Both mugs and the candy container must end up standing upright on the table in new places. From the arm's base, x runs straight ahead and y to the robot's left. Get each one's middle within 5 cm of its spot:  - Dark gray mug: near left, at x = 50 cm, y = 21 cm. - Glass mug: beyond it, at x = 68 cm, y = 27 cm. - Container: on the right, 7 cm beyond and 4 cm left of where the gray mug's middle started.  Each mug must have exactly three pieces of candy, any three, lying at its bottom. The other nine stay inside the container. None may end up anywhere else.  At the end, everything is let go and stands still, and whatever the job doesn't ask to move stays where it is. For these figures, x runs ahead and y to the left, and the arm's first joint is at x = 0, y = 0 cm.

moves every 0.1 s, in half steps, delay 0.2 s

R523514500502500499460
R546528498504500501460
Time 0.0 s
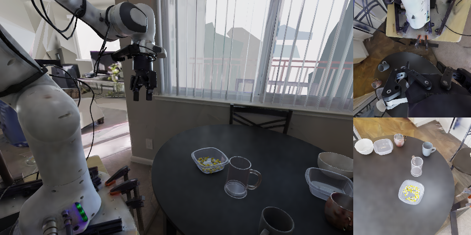C523 R468554418498594465433525570089e403457349

R571542496506500500460
R586552490506498500466
R591558488506498500476
R590558489506498500485
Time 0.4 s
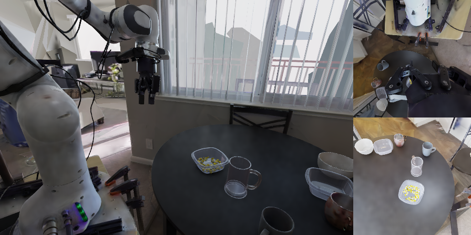C523 R474558419498595468434523571057e406456351

R588556489506496500495
R588556489508496499500
R588554491508496499500
R588554491508496499500
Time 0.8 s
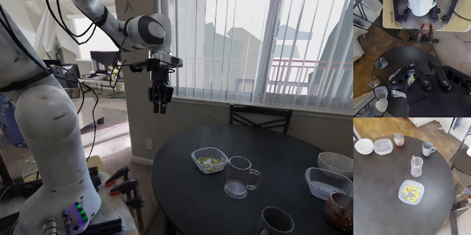C523 R487566418498596471434520572042e413455356

R588552491508496499500
R591552492508496499500
R593550494510496498500
R594550496510496498500
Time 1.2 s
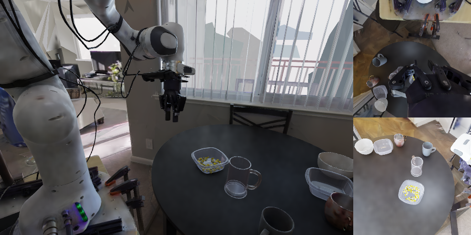C523 R498574417498597476434516573042e421455360

R594550496510496498500
R594550496508496499500
R594550496508496499500
R595552497508494499500
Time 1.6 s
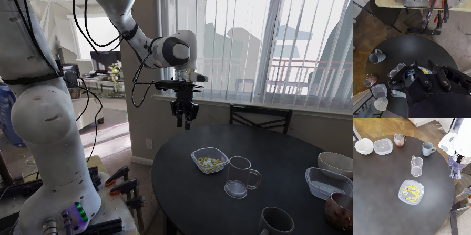C523 R510581416499598482434512574042e430455364

R597552497508494499500
R594554496510496498500
R594554496510496498500
R593554498511496500500
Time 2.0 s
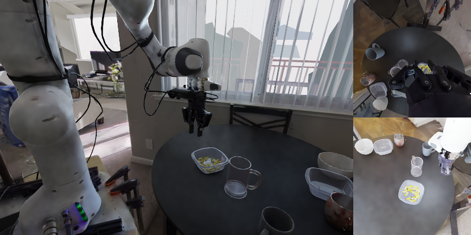C523 R523588416499599487433509574042e441458368

R591554499511496500500
R592554503511498502500
R592556503511498502500
R592556503511498500500
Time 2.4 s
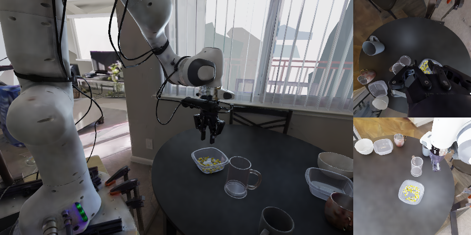C523 R535595415500600492432506573042e451462372

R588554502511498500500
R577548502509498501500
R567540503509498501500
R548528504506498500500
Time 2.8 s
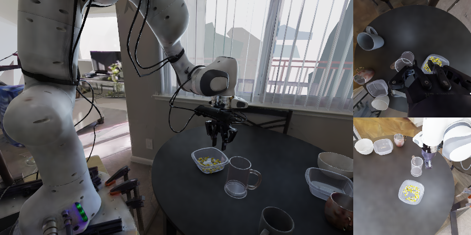C523 R547602414500600496432503573042e461467374

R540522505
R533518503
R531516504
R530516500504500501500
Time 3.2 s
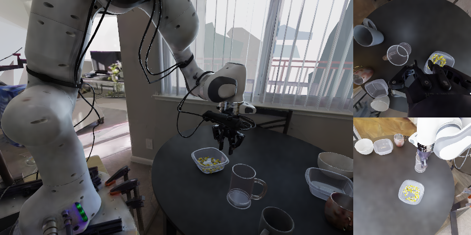C523 R553606415500600497432502573042e467470375

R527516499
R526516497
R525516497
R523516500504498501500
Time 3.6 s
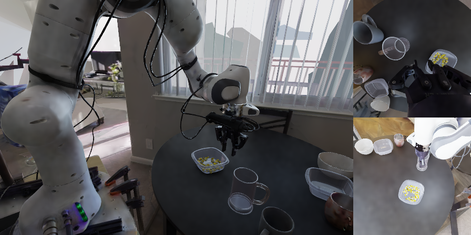C523 R556608415500600498432502573042e469472376

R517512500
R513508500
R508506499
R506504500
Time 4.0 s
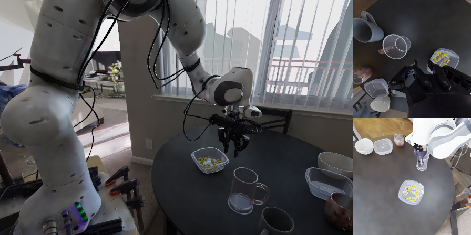C523 R558609414500600498432501573042e471474376

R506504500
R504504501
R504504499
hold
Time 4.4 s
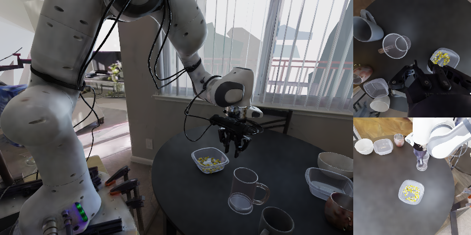C523 R559609414500600499431500573042e472474376

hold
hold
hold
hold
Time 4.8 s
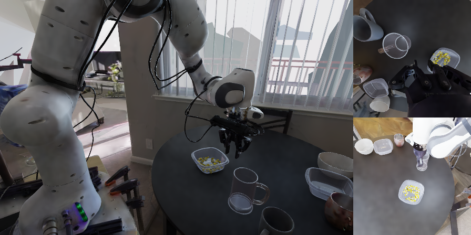C523 R559610414500600500431500573042e472474375

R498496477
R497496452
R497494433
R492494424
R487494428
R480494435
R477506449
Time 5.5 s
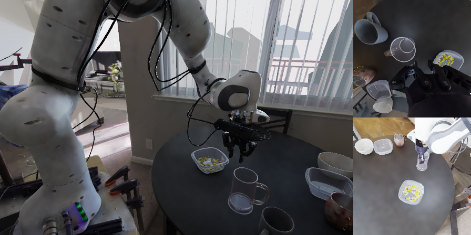C523 R561611405500600500431500573042e473474373

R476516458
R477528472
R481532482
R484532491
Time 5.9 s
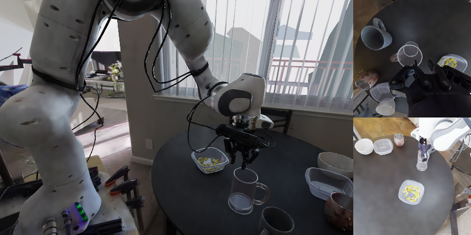C523 R560613399500600500431500573042e474474371

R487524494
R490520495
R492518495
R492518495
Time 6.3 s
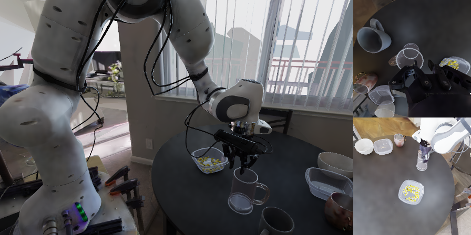C523 R560617398500600500431500573042e475476371

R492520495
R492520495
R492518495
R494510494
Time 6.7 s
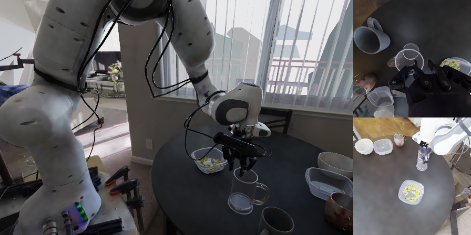C523 R559620398500600500431500573042e476477371

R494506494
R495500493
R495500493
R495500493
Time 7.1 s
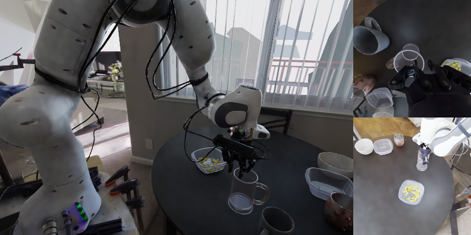C523 R559622398500600500431500573042e477477371

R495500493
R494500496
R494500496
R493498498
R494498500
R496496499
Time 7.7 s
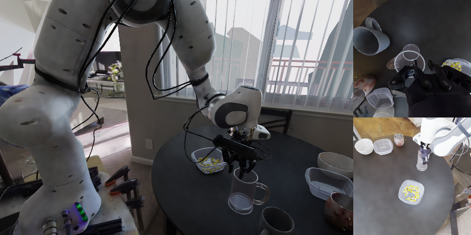C523 R559622397500600500431500573042e477477371

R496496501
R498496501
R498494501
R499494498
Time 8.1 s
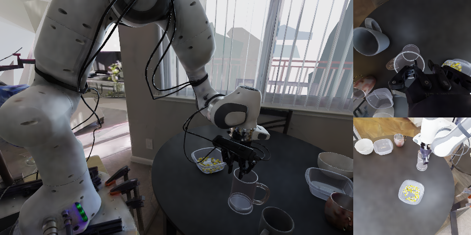C523 R559622397500600500431500573042e477477371

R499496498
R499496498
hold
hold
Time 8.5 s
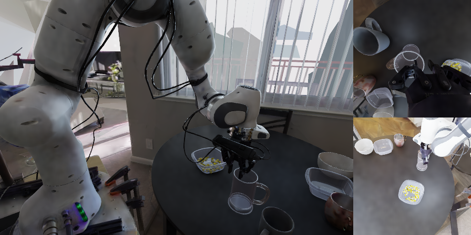C523 R559622397500600500431500573042e477477372

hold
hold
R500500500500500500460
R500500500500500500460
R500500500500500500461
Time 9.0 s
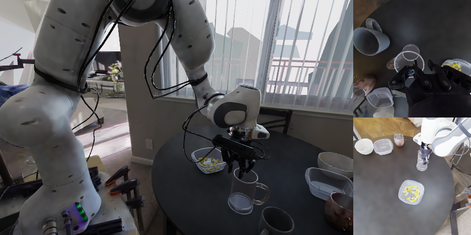C523 R559621397500600500431500573039e477477372

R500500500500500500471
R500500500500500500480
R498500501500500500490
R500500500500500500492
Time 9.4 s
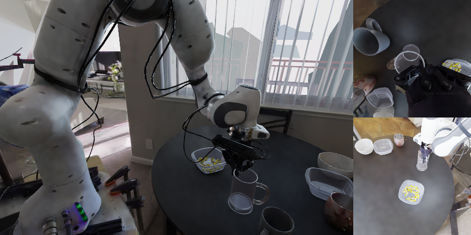C523 R559621397500600500431500573008e476477372

R500502500500500500493
R500502500500500500493
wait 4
R500486500
R500472500
R500456500
R500442500
R503442501
R505446502
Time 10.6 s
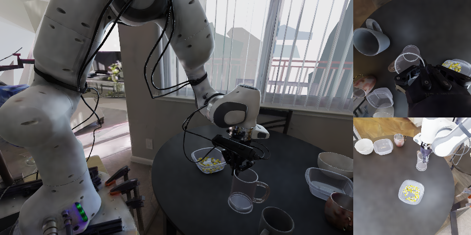C523 R558621397500600500431500573008e476476371

R508452504
R506460504
R506464504
R508466504
